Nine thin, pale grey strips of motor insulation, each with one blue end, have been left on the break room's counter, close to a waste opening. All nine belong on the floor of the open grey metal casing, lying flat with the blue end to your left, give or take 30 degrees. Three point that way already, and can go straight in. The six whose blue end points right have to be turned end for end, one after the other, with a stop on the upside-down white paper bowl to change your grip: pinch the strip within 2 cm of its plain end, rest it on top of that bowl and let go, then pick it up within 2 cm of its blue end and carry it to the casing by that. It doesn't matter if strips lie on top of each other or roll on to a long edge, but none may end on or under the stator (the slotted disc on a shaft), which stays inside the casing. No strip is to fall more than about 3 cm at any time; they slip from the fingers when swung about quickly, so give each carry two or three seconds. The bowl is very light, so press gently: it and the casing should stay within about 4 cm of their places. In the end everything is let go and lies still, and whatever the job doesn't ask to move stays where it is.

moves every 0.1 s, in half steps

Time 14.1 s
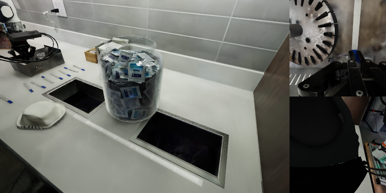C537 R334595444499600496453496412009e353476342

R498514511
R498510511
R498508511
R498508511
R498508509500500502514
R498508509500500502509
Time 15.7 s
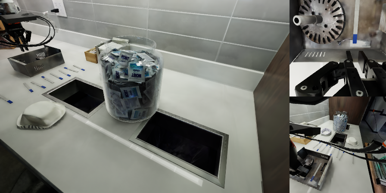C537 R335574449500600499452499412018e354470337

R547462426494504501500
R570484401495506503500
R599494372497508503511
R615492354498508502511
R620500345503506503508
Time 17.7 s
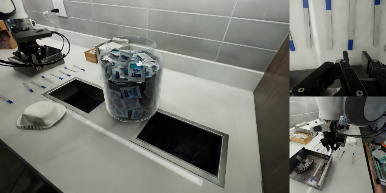C537 R369585415500600499444499417028e361456316

R497494495
R498496498
hold
hold
R498504502
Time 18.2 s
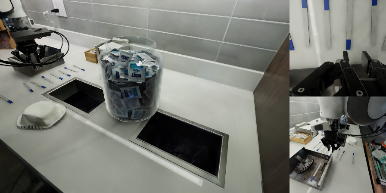C537 R368584414500600500444500417028e361456314

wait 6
R503508503
R503512503
R505532503
R505550503
R504564501
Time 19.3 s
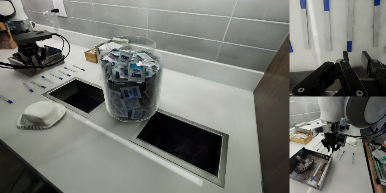C537 R369588414500600500443500418028e362456316

R504572501
R503558503
R503544503
R503526505
R503516505
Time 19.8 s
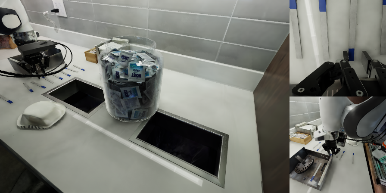C537 R369597414499600499443499418028e363459321

R503510505
R505510505
R505508503
R505508503
R505506503
R503506503
R503506503
R503506503
R505506503
R505506503
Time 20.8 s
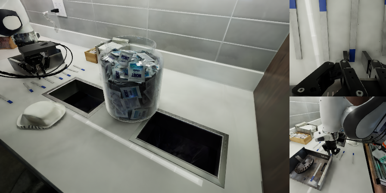C537 R369598414499600500443499418028e363460322

R503506503
R503506503
R502506502
R502504502
R502504502
R502504502
R502504502
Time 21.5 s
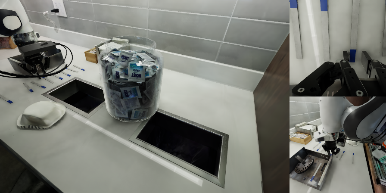C537 R369598414500600500444500417028e363460322

R502504502500500498472
R502504502500500500472
R500504500500500500474
R500500500500500500484
R500500500500500500491
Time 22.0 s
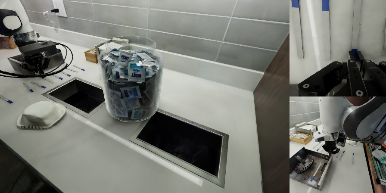C537 R369598415500600500445500417009e363459322

R500500500500500500491
R500500500500500500491
R500494500
R500486500
R500454500
R500420500
R496378501
R491344496
R470346503495498503491
R449362511493496504491
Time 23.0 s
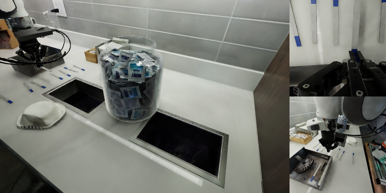C537 R368582419501600501446501416009e361457317

R415406533490496508491
R391442553486496509491
R368468570482494512491
R357482587480494513491
R360488592479494515491
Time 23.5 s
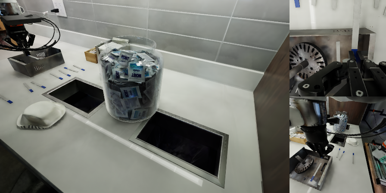C537 R350574430498600495450495413009e359460323

R369488592481496514491
R396488576482498512491
R417484559486498509491
R442496535488500509491
R461506519491500506491
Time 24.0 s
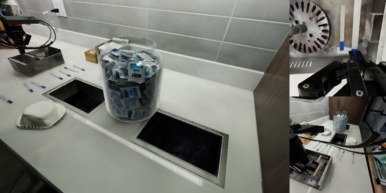C537 R335578442494599489453487412009e357471338

R474524504493502506491
R479536496493502504491
R481534496
R482530502
R482510504
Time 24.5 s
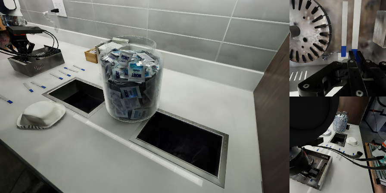C537 R334589442493599485453483413009e357476343

R484492503
R484478503
R486470503
R486468503
R486468503
R486468503
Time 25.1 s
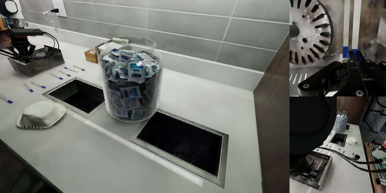C537 R333590443493599485453484413009e357477344

R488472501
R490476494
R495482489
R499488486
R501494487
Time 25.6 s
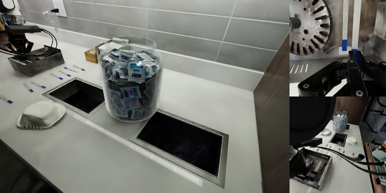C537 R332587444492599487453485413009e356476343

R504500489
R504502491
R503504495
R503504495
R501502496
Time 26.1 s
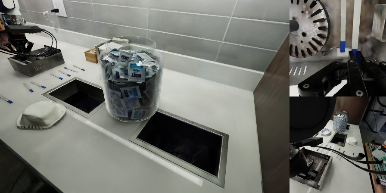C537 R332587443492599485453483414009e356476343

hold
hold
hold
hold
hold
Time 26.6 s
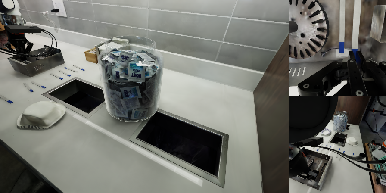C537 R332587442492599485453483414009e356476342

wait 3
R499504504
R499508504
R499520504
R499530504
R499540506
R498546511
R499548513
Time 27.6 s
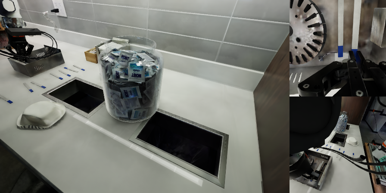C537 R332590440493598484452483414009e356476343

R497548515
R498538517
R498528517
R498520517
R498514517
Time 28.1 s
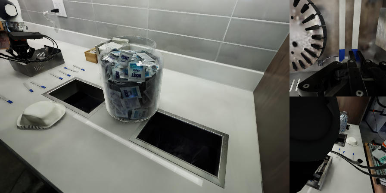C537 R332594440492598484452482414009e356478344

R498514517
R498514517
R497514515504498501514
R499512513502498500509
R500506510502498500509
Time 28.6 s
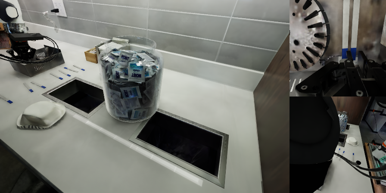C537 R332596442492599486453484413017e356478344

R500500508
R501478506
R501460504
R500420502
R501384494
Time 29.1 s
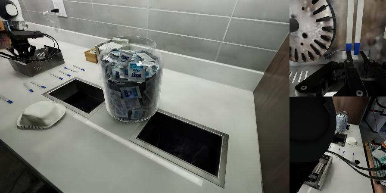C537 R332594444492599488453485413018e356478345

R503364485
R504358479
R519390473
R531424473496502499500
R570460472500502498500
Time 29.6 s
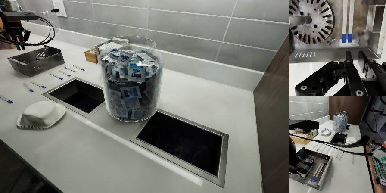C537 R333573446493599489454487412018e356472339

R601482474501500496500
R641490471503498495511
R666492472507498492511
R678490471510498492509
R678490469512498491500
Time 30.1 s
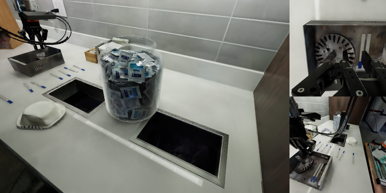C537 R361572446496600494453492412029e363470336

R661488469510498492500
R645488468510498492500
R606490471509498494500
R574492472507498494500
R537502473503498495500
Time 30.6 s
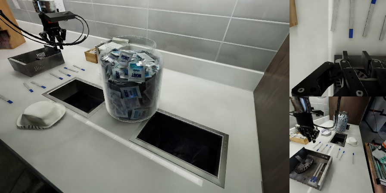C537 R385572446499600500454499411029e369468333

R515510474
R503530475
R501548477
R502558479
R502564483
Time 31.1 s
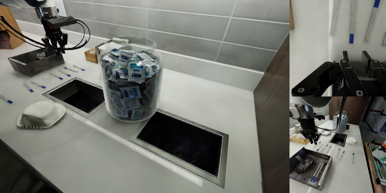C537 R386579444500600500455500411029e370469334

R503548485
R503532487
R504514489
R504504489
R506498489
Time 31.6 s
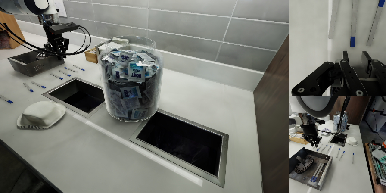C537 R386584444500600500455500411029e370471336

R505498487
R505498487
R505498487
R503498487
R503498487
R502494489
R498492492
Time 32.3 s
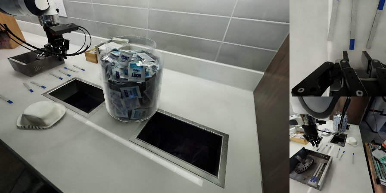C537 R387585443500600500455500411029e371470335

R497492495
R497494497
hold
hold
R497504503
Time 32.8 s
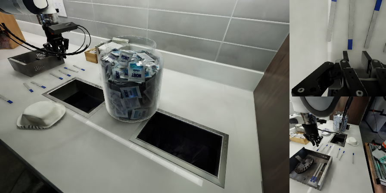C537 R387584442501600500454500411029e370469334

R498504502
R498502502
R501502504
R501502504
R501502504
R501502504
R501502504
R503506503
R503512503
R504532501
R504552501
R504568501
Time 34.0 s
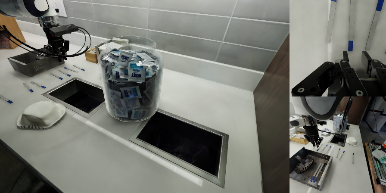C537 R387587442500600500454501411029e371470335

R502576502
R501562504
R501546504
R501528504
R503518503
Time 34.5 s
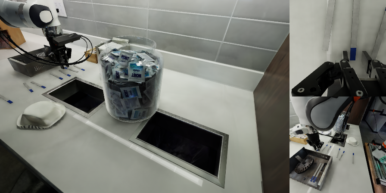C537 R387597442500600500454500411029e372474338

R503512503
R503512503
R503512503
R503510503
R503510503
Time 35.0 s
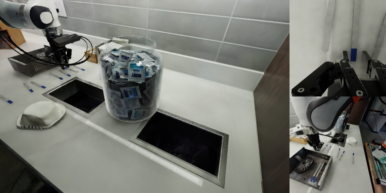C537 R387598442500600500454500411029e372474339

R503508503
R503506503
R503506503
R503506503
R503506503
R503506503
R503506503
R503504503
R503506503
R503506503
R502504502
R502504502
R502506502
R502504502
R500504500
R500502500500498502471
R500502500500498502471
R500504500500498502474
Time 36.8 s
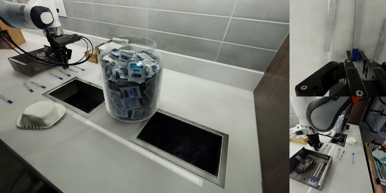C537 R387598443500600501454501411013e372475339

R499498496500498502483
R499494496500498502491
R499490496500498502491
R499458496500498502491
R499428496
R499376494
R495330487
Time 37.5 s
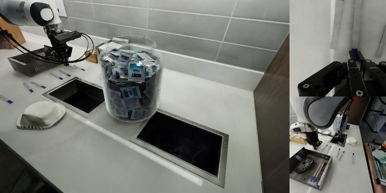C537 R389592445501600502454502411009e372473338

R489318480
R486326474495498503491
R479374470495498505491
R477420470495498505491
R457456473495500507491
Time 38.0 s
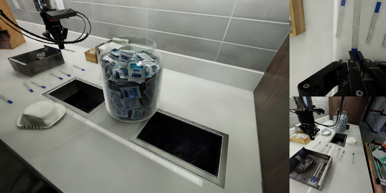C537 R389570446503600503454504411009e370467331

R440474476495502507491
R402478481495506507491
R371478481495510505491
R341478484495512505491
R326478483495514503491
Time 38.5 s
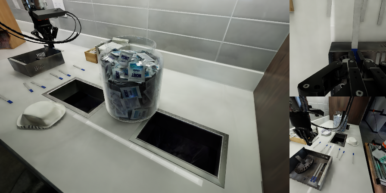C537 R371570448501600503449503414009e366467332

R326476481495514503491
R332478481494516501491
R354478481494514499491
R371480483494514499491
R409488487494510499491
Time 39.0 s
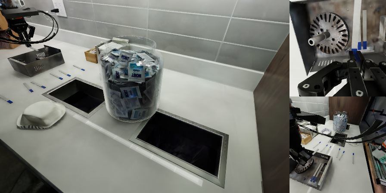C537 R341569448500600503442503419009e358467333

R436494489494508499491
R469522488494504499491
R485546489
R492570490
R492586493
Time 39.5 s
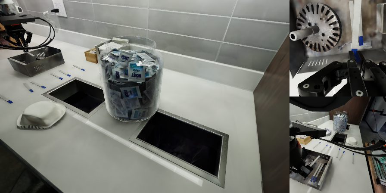C537 R336578448500600501439501420009e357470337

R492574492
R494554489
R495522489
R497496488
R497480488
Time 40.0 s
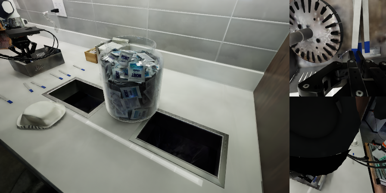C537 R335590448500600500439500420009e357475341

R499476488
R499476486
R499476486
R499480486
R499486484
